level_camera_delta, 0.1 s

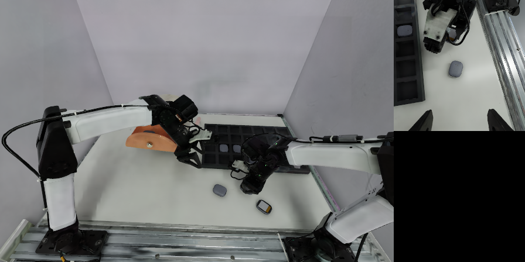R 214 613 371, -17 98 9, -57 -2 -82, 45. L 19 472 396, 58 80 -16, -24 -2 -97, 64. Camera 672, 1 66 75, 100 -2 0

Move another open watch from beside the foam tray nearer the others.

R466505489500506497495 L477459512498495492501
